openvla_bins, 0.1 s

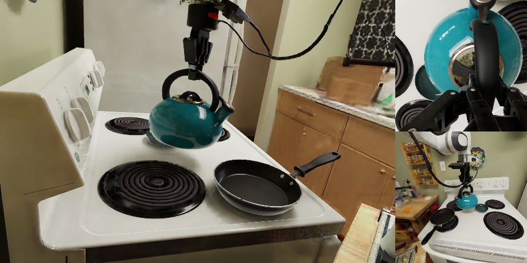R -7 -147 689, -13 95 30, -38 23 -90, 25. Camera 370, 13 -94 -33

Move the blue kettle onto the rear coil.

126 130 122 128 127 128 0
